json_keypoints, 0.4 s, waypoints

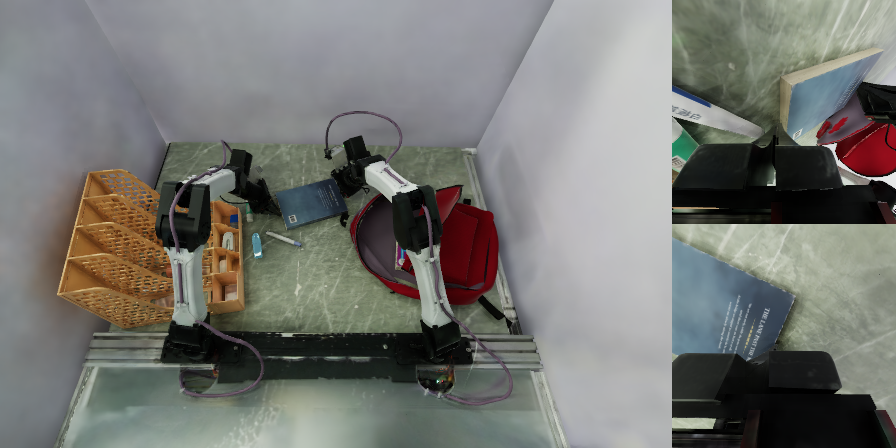R 511 -69 18, 37 40 -84, 69 -72 -3, 0. L 435 147 13, 21 -53 -82, 30 -76 57, 0. Camera -185 -18 960, 52 -2 -85, 0 -100 3
{"right": {"points": [466.2, -116.9, 118.4, 504.2, -62.1, 18.1, 518.0, -76.6, 17.4]}, "left": {"points": [409.2, 209.9, 111.4, 437.9, 139.0, 18.4, 431.9, 154.3, 7.0]}}

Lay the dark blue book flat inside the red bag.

{"right": {"points": [454.8, -107.6, 103.3, 482.4, -56.0, -1.9, 496.2, -70.4, -3.4]}, "left": {"points": [415.4, 200.4, 127.0, 442.9, 113.5, 48.4, 438.9, 127.2, 34.4]}}
